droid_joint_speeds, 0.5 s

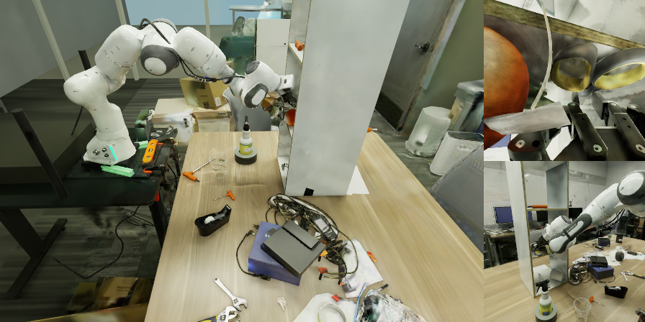R joints -18 50 29 -91 -32 183 3, 844 150 336, 71 29 -65, -37 93 2, 21. Camera 579 -1000 872, -1 80 -59, 100 1 0

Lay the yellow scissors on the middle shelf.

[0.00, 0.00, 0.00, 0.00, 0.01, 0.00, -0.01, 1.00]
